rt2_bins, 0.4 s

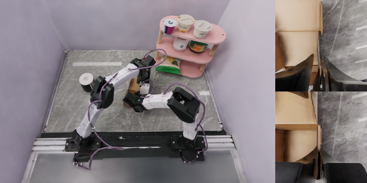R 283 -42 37, 75 -19 -63, -24 -97 0, 6. L 380 -59 91, 35 -18 -92, -25 -96 9, 27. Camera -187 17 949, 51 -3 -86, -2 -100 3

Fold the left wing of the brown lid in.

0 128 128 128 128 128 128 200 128 128 132 128 128 128 173
